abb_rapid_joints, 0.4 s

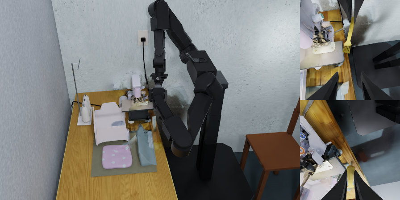R joints 38 169 -31 -141 54 6 -11, 231 -76 185, 4 28 -96, -94 32 6, 11. L joints 55 -50 -50 128 90 -27 -69, 260 85 217, -8 -71 -70, -99 12 -1, 38. Camera 444 1510 1188, -8 -82 -56, -100 10 0
T_ROB_R: MoveAbsJ [37.9,168.5,-31.0,-140.7,53.8,5.7,-10.9], vmax, fine, tool0;
T_ROB_R: g_MoveTo 11.1;
T_ROB_L: MoveAbsJ [55.1,-49.9,-49.8,127.9,90.5,-27.4,-69.2], vmax, fine, tool0;
T_ROB_L: g_MoveTo 38.3;

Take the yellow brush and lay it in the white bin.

T_ROB_R: MoveAbsJ [42.7,169.6,-39.5,-137.9,57.8,9.4,-13.0], vmax, fine, tool0;
T_ROB_R: g_MoveTo 0.0;
T_ROB_L: MoveAbsJ [55.2,-45.7,-54.9,127.4,86.0,-26.1,-67.8], vmax, fine, tool0;
T_ROB_L: g_MoveTo 40.0;
